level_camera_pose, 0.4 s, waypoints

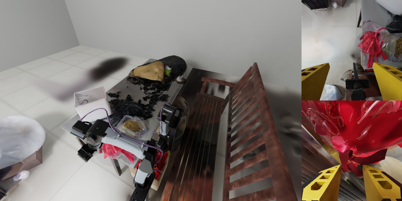R 110 1124 636, 0 100 1, -54 -1 84, 42. L -309 641 369, -38 90 22, 48 -1 88, 93. Camera 950, 0 64 77, 100 0 0
R528781409500600501446499584042 L423660342462590522548499588093

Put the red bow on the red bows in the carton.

R527781409501600501445500584038
